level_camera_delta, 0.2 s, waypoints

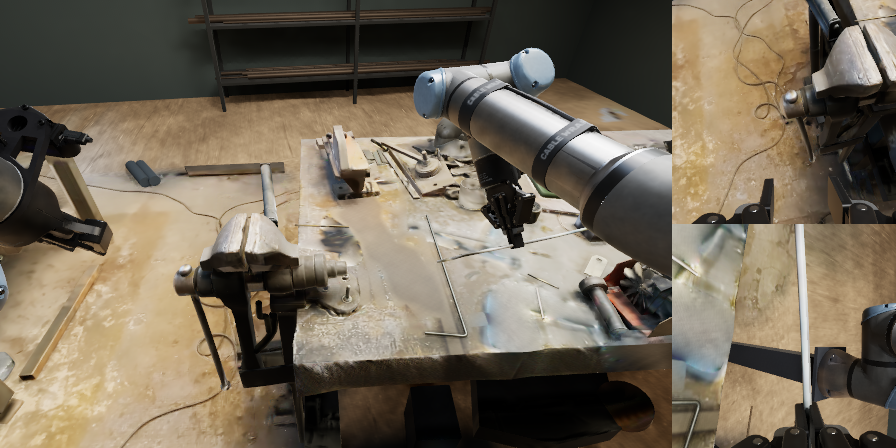R 345 466 534, 21 70 -68, 21 -71 -67, 6. L -339 332 375, -6 84 54, 99 13 -9, 40. Camera 712, 0 62 78, 100 0 0

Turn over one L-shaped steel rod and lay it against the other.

R500500500500500500494 L473493444495475488501
